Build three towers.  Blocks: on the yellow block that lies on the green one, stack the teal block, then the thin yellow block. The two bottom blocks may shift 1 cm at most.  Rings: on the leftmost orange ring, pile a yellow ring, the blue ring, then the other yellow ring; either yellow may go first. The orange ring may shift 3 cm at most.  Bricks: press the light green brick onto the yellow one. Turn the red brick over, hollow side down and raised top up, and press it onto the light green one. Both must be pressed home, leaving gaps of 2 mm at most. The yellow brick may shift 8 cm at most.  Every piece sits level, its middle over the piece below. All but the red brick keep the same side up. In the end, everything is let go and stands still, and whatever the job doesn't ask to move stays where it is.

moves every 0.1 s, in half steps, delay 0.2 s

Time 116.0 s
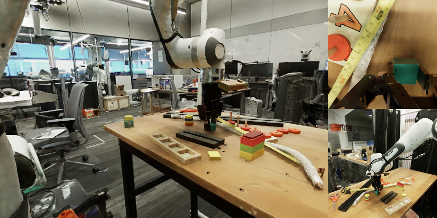C512 R543554416500600500425500434034e479434333

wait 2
R498470500500502502490
R498442500500504502490
R480404503498512502490
R458372502498518502490
R426380507498520504490
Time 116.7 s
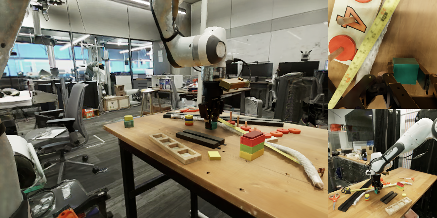C512 R545552417501600500424501435034e478433332

R402402511500518504490
R388428509500518506490
R404460499500514506490
R402480493498514506490
R400490493498516506490
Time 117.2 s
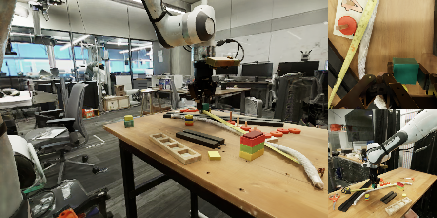C512 R536534422503600500418502443034e470427330

R390494497500518506490
R404492497500514506490
R402490497502514506490
R400490499502514504490
R394492501502516504490
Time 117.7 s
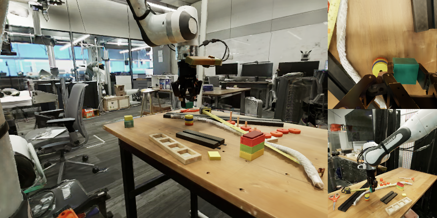C512 R521534425501600498414501450034e464424329

R410492500502514502490
R406492500504514502490
R404494501504516502490
R396494503504518504490
R412494498504514504490
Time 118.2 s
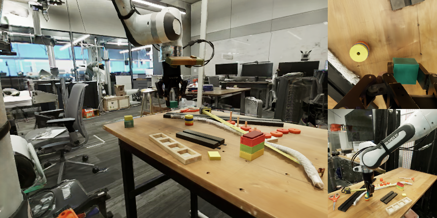C512 R506533429501600498410500457034e459422329

R410494500502514502490
R410494500502516502490
R400494503502518502490
R416494498502514502490
R414496498502514502490
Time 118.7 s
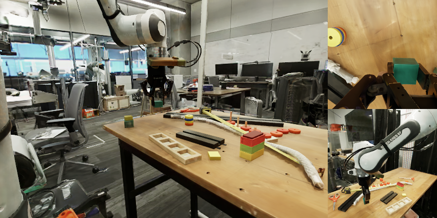C512 R491533433501600498406500465034e455421329

R412498498502514502490
R406498500502516502490
R418498498502514502490
R428504495502512502490
R441510491502512502490
